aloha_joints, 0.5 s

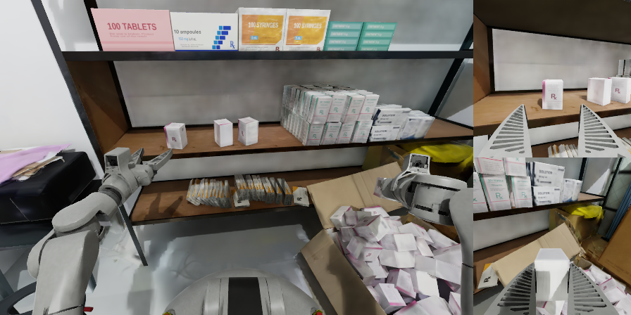R joints -72 -13 28 -138 49 -79 -48, 391 -518 -21, 72 -49 -49, -52 -85 8, 61. L joints 80 0 -20 -129 -5 30 -24, 490 309 63, 99 -12 -1, -12 -99 2, 99. Base. Camera -124 25 387, 87 -1 -49, -1 -100 0
[1.400, 0.004, -0.349, -2.256, -0.092, 0.530, -0.419, 0.83, -1.251, -0.221, 0.481, -2.411, 0.851, -1.373, -0.831, 0.51, 0.000, 0.000, 0.000]

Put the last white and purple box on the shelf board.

[1.400, 0.004, -0.349, -2.256, -0.092, 0.530, -0.419, 0.84, -1.499, -0.390, 0.422, -2.572, 0.927, -1.048, -0.561, 0.49, 0.000, 0.000, 0.000]
